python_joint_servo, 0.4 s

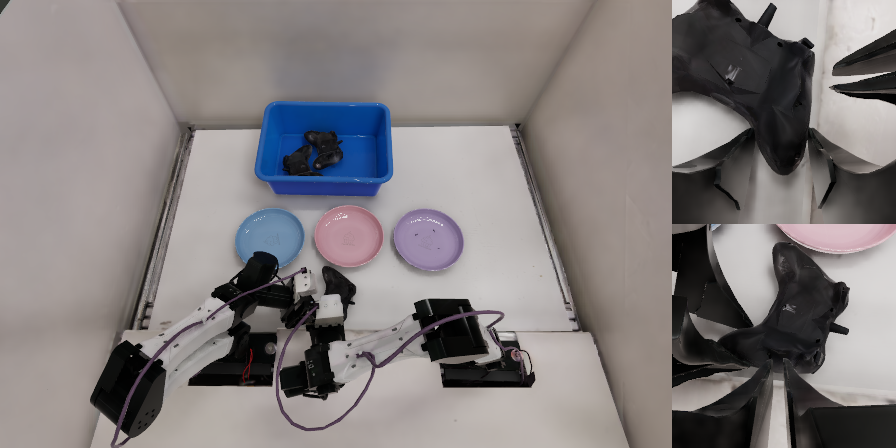R joints 102 119 84 -66 67 99, 62 74 85, 91 10 -40, 12 -99 4, 8. L joints -30 44 8 -12 48 26, 91 115 37, 1 -88 -48, -97 -13 21, 46. Camera -175 39 967, 49 2 -87, 3 -100 -1
right.servo_j([1.774, 2.078, 1.473, -1.148, 1.161, 1.730])
right.gripper.move(0.008)
left.servo_j([-0.530, 0.763, 0.140, -0.205, 0.846, 0.451])
left.gripper.move(0.046)

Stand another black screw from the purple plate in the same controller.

right.servo_j([1.529, 1.529, 1.035, -0.631, 0.560, 0.791])
right.gripper.move(0.016)
left.gripper.move(0.043)
